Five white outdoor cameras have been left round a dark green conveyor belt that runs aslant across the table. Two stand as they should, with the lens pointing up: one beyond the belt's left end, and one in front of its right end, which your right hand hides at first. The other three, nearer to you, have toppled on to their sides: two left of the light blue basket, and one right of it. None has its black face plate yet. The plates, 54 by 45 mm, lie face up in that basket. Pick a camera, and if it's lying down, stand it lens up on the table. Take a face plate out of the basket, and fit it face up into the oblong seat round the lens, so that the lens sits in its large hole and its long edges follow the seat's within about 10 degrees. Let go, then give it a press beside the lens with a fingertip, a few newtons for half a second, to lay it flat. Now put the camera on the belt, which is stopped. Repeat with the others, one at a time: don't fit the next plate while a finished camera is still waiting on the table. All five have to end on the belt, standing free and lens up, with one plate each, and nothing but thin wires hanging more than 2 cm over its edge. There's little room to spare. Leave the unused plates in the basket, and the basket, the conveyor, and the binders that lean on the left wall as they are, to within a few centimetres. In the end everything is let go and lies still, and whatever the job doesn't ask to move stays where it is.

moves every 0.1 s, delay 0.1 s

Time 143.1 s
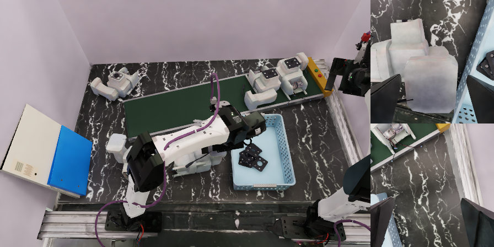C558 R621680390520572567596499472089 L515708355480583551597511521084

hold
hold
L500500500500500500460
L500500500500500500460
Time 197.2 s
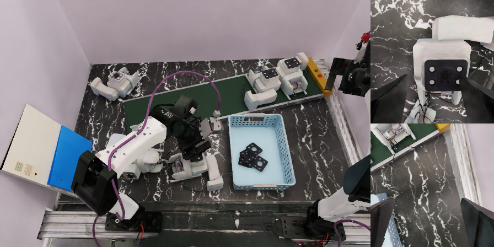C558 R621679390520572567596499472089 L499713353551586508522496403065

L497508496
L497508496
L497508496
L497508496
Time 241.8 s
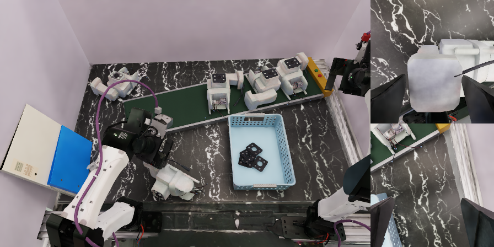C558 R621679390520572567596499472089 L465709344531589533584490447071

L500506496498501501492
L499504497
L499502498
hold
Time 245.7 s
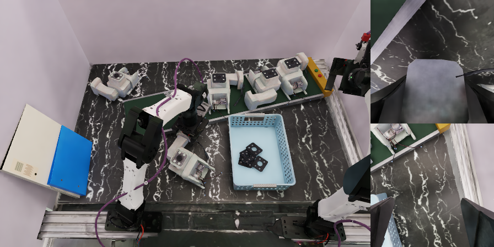C558 R621679390520572567596499472089 L489736374502600499584498446059

L503503504
L502500504
L501499503
L501499503
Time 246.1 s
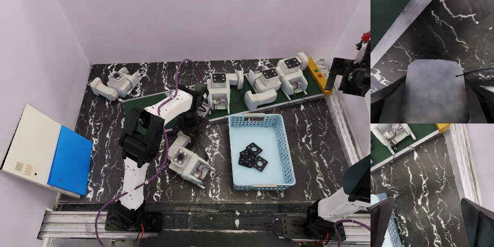C558 R621679390520572567596499472089 L489737374502600499584498446059

L501499503
L501498503
L502498503
L501498503
L501497502
L500498501
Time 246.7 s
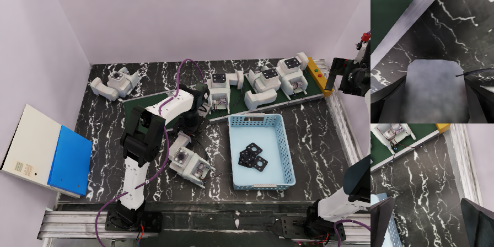C558 R621679390520572567596499472089 L490737375501600499584499446059

hold
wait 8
L500499501501500500526
L500499501501500500526
L500499501501500500521
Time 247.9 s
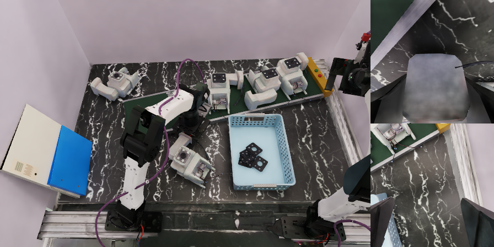C558 R621679390520572567596499472089 L490737375501600500584499446073

hold
hold
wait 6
R495503498499501501500 L500496499
R490506496498502501500 L500492499
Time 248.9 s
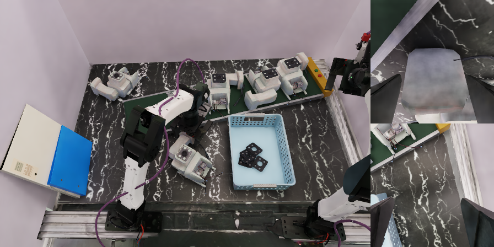C558 R621679390520572567596499472089 L490737375501600500584499446084

R478514492497505501475 L500483500
R469522487495509501475 L500475500
R473518487496508501482 L500477500
R474513488497511500500 L496474499500499500500
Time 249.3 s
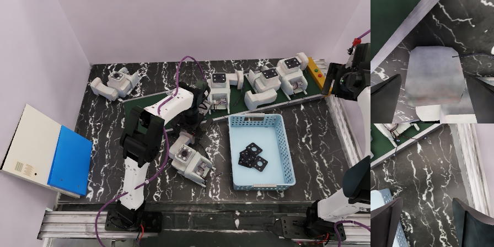C558 R614685389520575563595499470065 L490734377502600502584499446084

R477513486498514499500 L492472498500498501500
R472519482496516499500 L490468499501498501500
R476517484496512499500 L491473499
R477516484496513500500 L486471501503496500500
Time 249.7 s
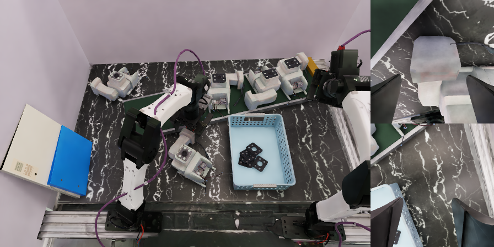C558 R604690386524577558593499464065 L490726377503600505584500446084

R479518482496515499500 L481470504504495500500
R474523479494517499500 L476467507505493499500
R477520480494514499500 L480471507505494499500
R477521480494514499500 L478471508506493498500
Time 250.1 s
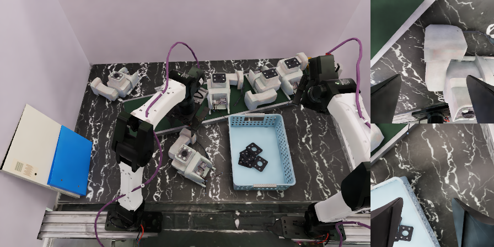C558 R595694383528579554590499456065 L486718379504599509586502450084

R480525480493516498500 L476472509508493498500
R476532478491517497500 L472470512509491498500
R479529480491514497500 L475475511508492498500
R479529479491514497500 L475474512509492498500
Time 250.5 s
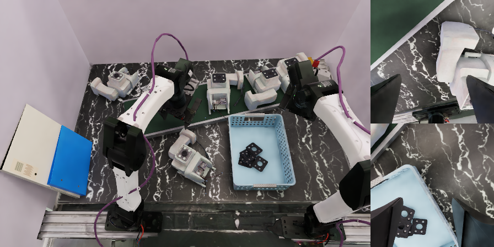C558 R585699380531582549585499448065 L480709382506598518590503456084

R481528478491515497500 L476475513509492498500
R477530477491516496500 L473472516511491497500
R482526480491513496500 L477476515510492497500
R480524480492514496500 L476474516511492497500
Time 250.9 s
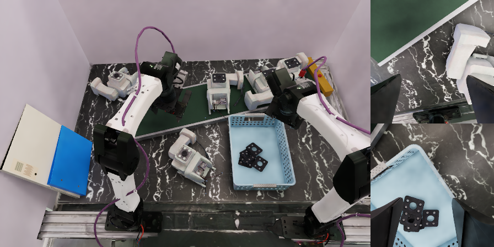C558 R575707376534585540580496440065 L473702384506596527593504464084

R481521481493515496500 L477472518512492497500
R476521481493516495500 L474469522514491496500
R481516484495512495500 L479474520512493497500
R483517483495512495500 L477472520513493497500
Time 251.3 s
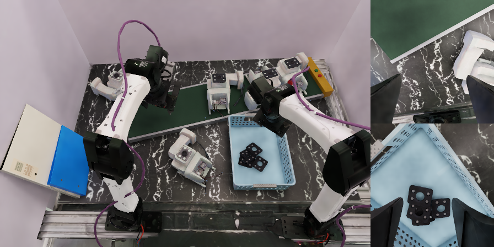C558 R566715373536588531574493433065 L465694388506593537596505473084

R487516484495512495500 L477470521514493497500
R485520484494512495500 L473466523515491496500
R490516487495510495500 L478473520513493497500
R492514486495507495500 L479470521514493496500
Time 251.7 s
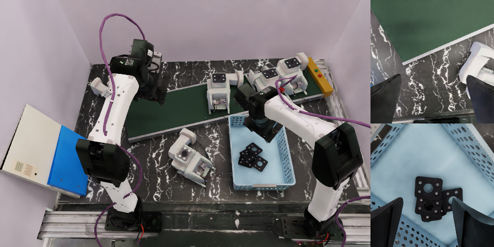C558 R558721370539589525568491427065 L458686392504588547598505482084

R495511487496506496500 L480470520514494496500
R496511488496506496500 L477468522514493496500
R497510488495505496500 L480471521513494496500
R499509488495503496500 L485474519512495496500
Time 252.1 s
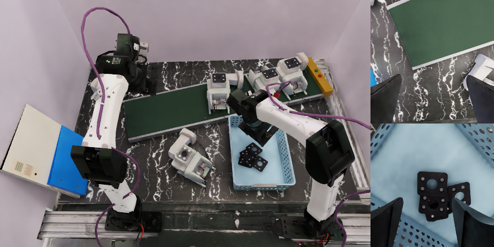C558 R555724369541589522564490424065 L450678395502583556599504490084

R502506490495502496500 L490478517510497496500
R504504490496501496500 L490480516509497496500
R505504491496501496500 L491481516509497496500
R504504491496501496500 L493485515508498496500
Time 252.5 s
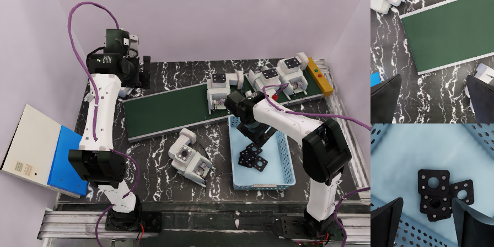C558 R554726369541589521562490423065 L446672398500579562600504496084

R504505491496501496500 L497489514506499497500
R504505490496500496500 L497489514506499497500
R505505490495500496500 L497488514507499497500
R505504490495500496500 L495490514506499497500
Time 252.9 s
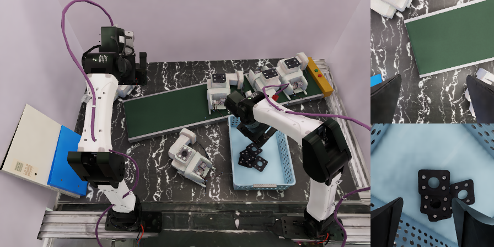C558 R554726369541589521562490422065 L444670398499576564600503498084

R505504490495500496500 L495492514506499497500
R505504491496500496500 L497492513505500497500
R505504491496500496500 L500493513505500497500
R505504491496500496500 L501494512505501497500
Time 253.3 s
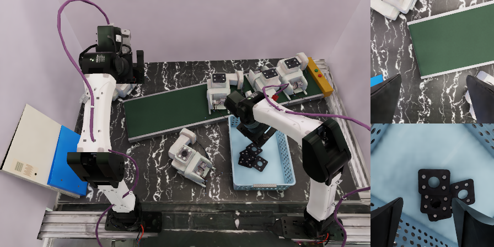C558 R554726369541589521562490422065 L442668399498575566600502500084

R505503491496500496500 L501496512504501497500
R505502493497500497500 L501497512504501498500
R505500495498500498500 L501497511503501498500
R503499498 L501498511503501498500
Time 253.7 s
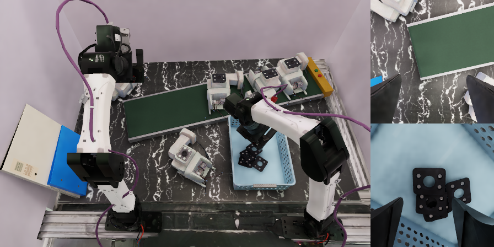C558 R554727367543589518562486423065 L442667400499574567600502500084

R503500499 L501499509
L501502507
L501504505
R501499502 L501505503
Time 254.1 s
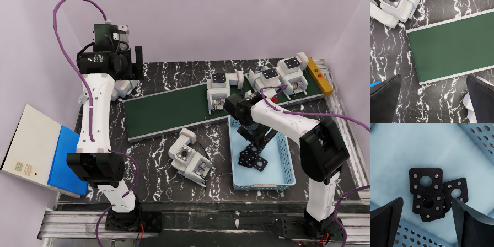C558 R555728366544588517562484423065 L443666402500572570600500500084

R500498502 L500504501
R500498502 L500503499
R500498502
R500498502
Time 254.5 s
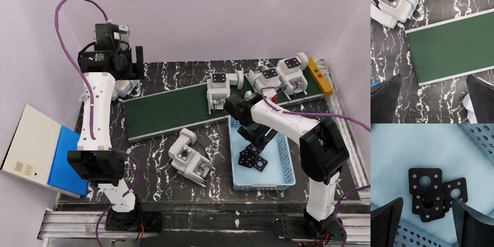C558 R555728366544588517562484423065 L443667403501572569600500499084

R499499502
R499499502
R499499502
R500499502
R499499502
R499499502
R499499502
R503503504
R507508506
R510515508501500499500
R512520507
R512521508
R509519507
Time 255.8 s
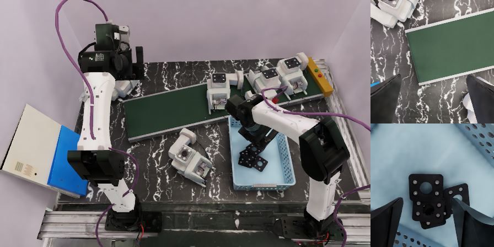C558 R557731367544588518562485423065 L443667403501573569600500499084

R506518505
R504517504
R504518502
R504518501
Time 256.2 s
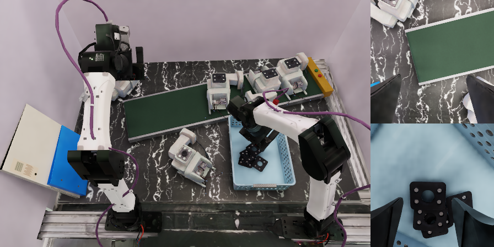C558 R558734368543588519562486423065 L443667403501573569600500499084

R505517500
R505516500
R504515500
R505513500
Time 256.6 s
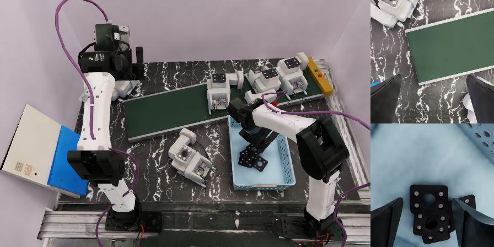C558 R558736368543588519562486423065 L443667402501572569600500499084

R505511500
R505510499
R505509499
R505508499
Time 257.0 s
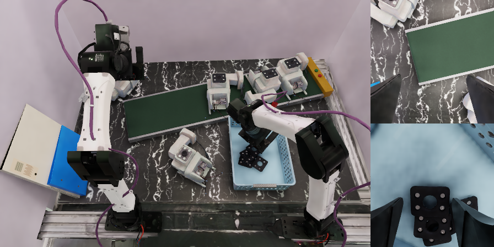C558 R558737369543588520562487423065 L443667402501572569600500499084

R505508499
R505507499
R503505499
R501502499
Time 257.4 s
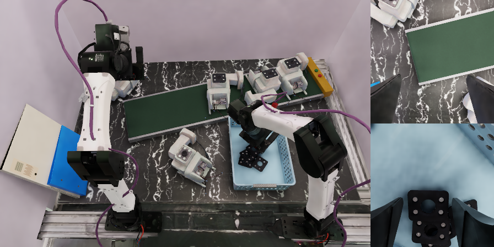C558 R559739368544588518562485423065 L443667402501572569600500499084

hold
hold
R500500500500500500481
R500500500500500500481
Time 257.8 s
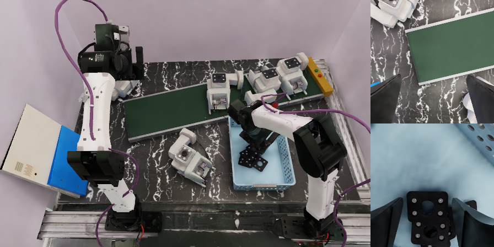C558 R559739368544588518562485423063 L443667402501572569600500499084

R500500500500500500485
R500500500500500500493
R500500500500500500494
R500500500500500500494
R500500500500500500504
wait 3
R500496500500500500490
R499493501
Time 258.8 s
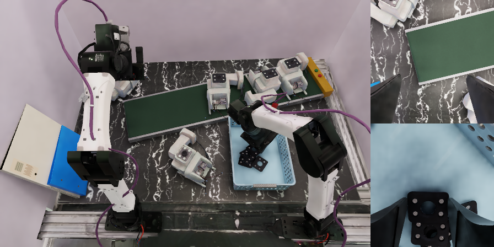C558 R559739368544588518562485423053 L443667402501572569600500499084

R498485502500500500504
R496477503
R491466503500496500500
R487458503501493501500
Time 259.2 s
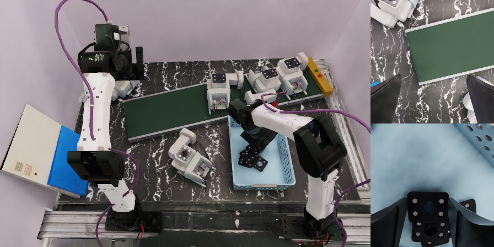C558 R559737369544588518562485423053 L443667402501572569600500499084

R482455498501487501500
R478452494501482502500
R471450490502477503500
R468448489503473504500
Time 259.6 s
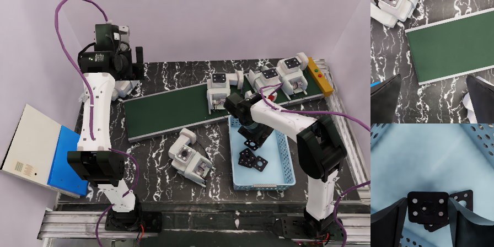C558 R555729370542588522569484429053 L443667402501572569600500499084

R467449489504472504500
R467452489504472504500
R466456490503471505500
R466458490503471505500
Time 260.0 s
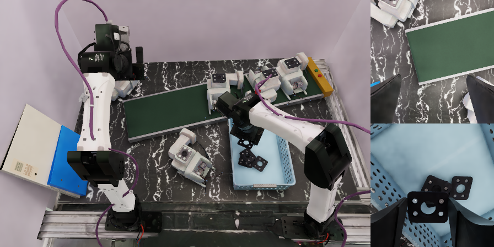C558 R546720367534588532583487447053 L443667402501572569600500499084

R465460490503471506500
R463461489503471507500
R461462488503470508500
R459464488503470509500
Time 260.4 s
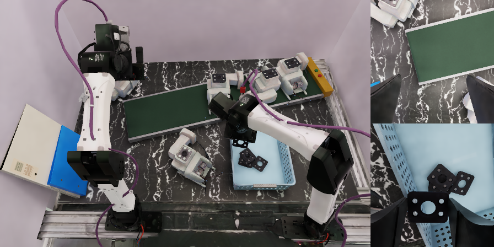C558 R538712364524588541595486473053 L443667402501572569600500499084

R457466489503470510500
R455466490504469511500
R453468491504469512500
R453469490504469513500
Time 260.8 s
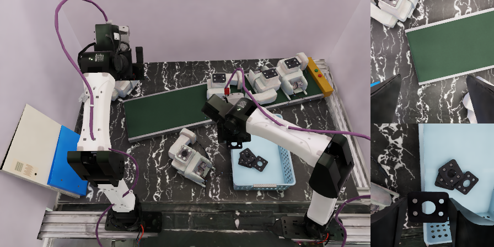C558 R530708360512588545599487499053 L443667402501572569600500499084

R452470490504469513500
R451470490504469514500
R450471490504468514500
R449472490504468514500
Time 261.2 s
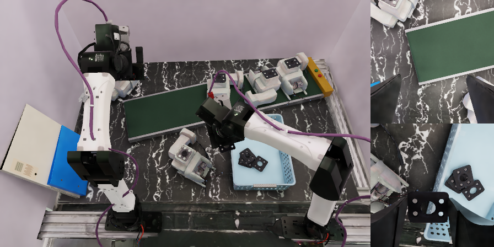C558 R521707357498589546596489525053 L443667402501572569600500499084

R448474489504467515500
R448476489504467515500
R447479488504467515500
R448482488504467514500
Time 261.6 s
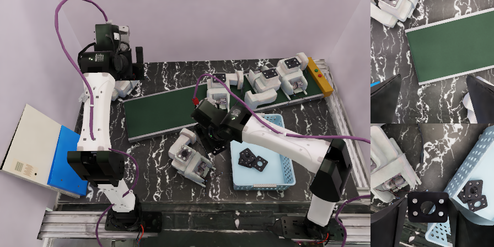C558 R512706355482588544586493550053 L443667402501572569600500499084

R457484490503475513500
R459487490502477512500
R462491490502479511500
R462493490501479510500
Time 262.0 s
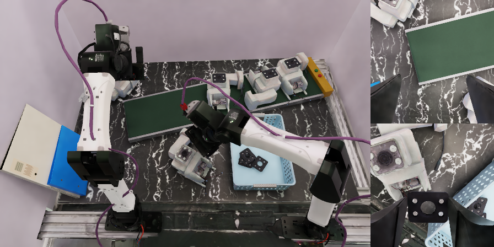C558 R506704353470586541575495566053 L443667402501572569600500499084

R466494490501482510500
R469495490500484509500
R471493491500486509500
R471494491500486509500
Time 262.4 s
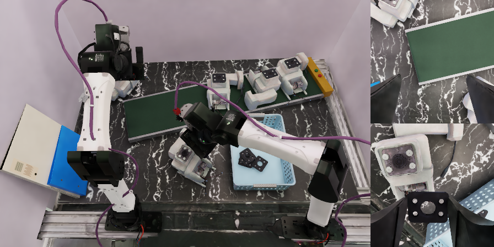C558 R501705352463585537565496576053 L443667402501572569600500499084

R471495490500486509500
R473493491500488509500
R474493491500489509500
R474494491500489508500
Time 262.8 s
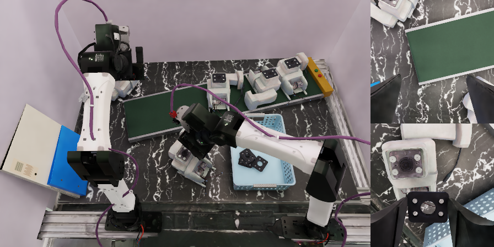C558 R498706351459585534559496581053 L443667402501572569600500499084

R476494491499490508500
R478493491499492508500
R480491492499493508500
R480489493499494509500
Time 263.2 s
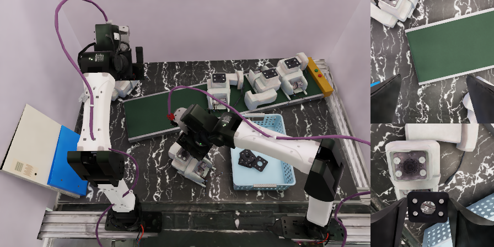C558 R497707351458585532556496583053 L443667402501572569600500499084

R481489493499495509500
R481489493499495509500
R483490494500496508500
R487491495500497506500
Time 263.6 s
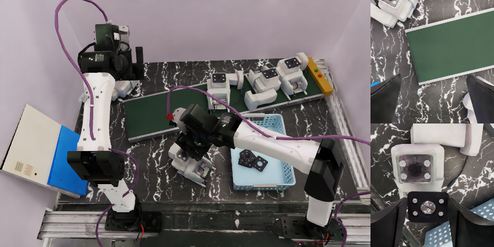C558 R495707350455584531554498584053 L443667402501572569600500499084

R493493497500498504500
R498494500
R500496501
R502496502
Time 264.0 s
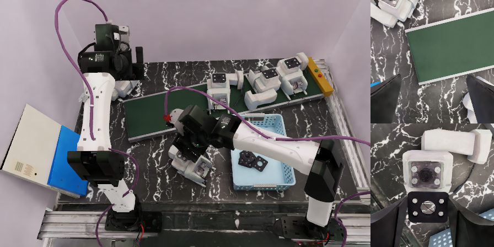C558 R492706348450582529551501586053 L443667402501572569600500499084

R502496502
R502496502
R501496501
R501496501
R501497501
R501497501
R501497501
R501497500
R501497500
R501497500
R500497500
R500498500
hold
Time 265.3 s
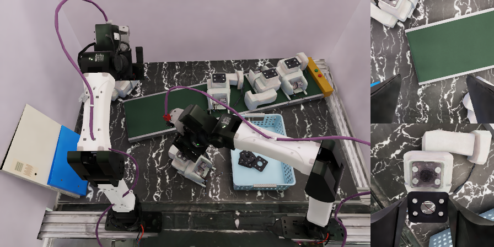C558 R492705348450582529551501586053 L443667402501572569600500499084

R501501499
R502502499
R502502499
R497503501
R493505503
R486507506500501499500
R482512509
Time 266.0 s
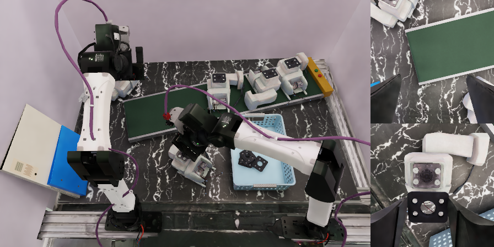C558 R491703349449580530551501586053 L443667402501572569600500499084

R482520510
R485527507499502496500
R489527505499502496500
R490524504499502497500
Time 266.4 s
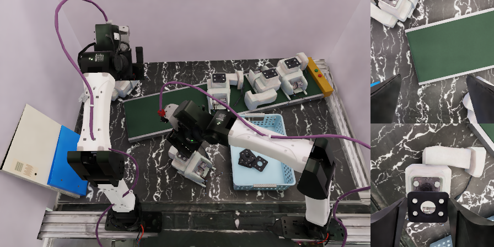C558 R486703352448580530551501586053 L443667402501572569600500499084

R489522504
R488522505
R489521505
R489520504
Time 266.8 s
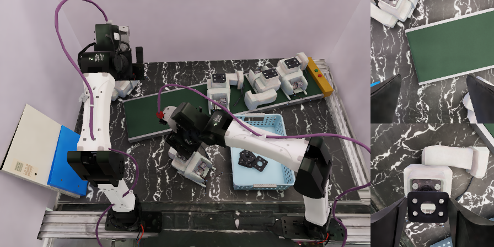C558 R486706352449581530551500586053 L443667402501572569600500499084

R490518504
R491517503
R492518503
R493518502
